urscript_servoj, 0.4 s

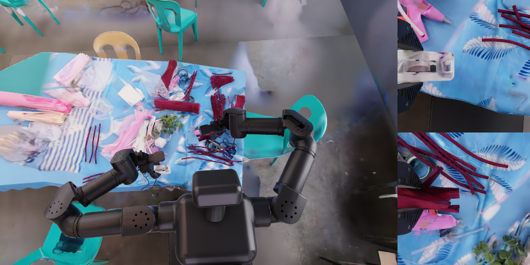R joints -97 -38 110 -111 -41 46 36, 452 -43 93, 10 25 -96, 96 24 17, 30. L joints -96 93 -113 -146 21 54 -53, 262 271 86, 2 -20 -98, -100 -8 0, 51. Camera -11 46 1232, 39 -2 -92, -7 -100 -1
servoj([-1.6986, -0.6580, 1.9220, -1.9435, -0.7228, 0.7947, 0.6319]) # right
rq_move(184) # right
servoj([-1.6805, 1.6181, -1.9662, -2.5561, 0.3601, 0.9342, -0.9245]) # left
rq_move(135) # left

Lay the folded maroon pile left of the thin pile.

servoj([-1.6674, -0.5463, 1.9013, -1.7214, -0.7019, 0.7235, 0.6957]) # right
rq_move(255) # right
servoj([-1.6311, 1.7207, -1.9945, -2.5355, 0.2464, 0.8146, -0.9657]) # left
rq_move(234) # left
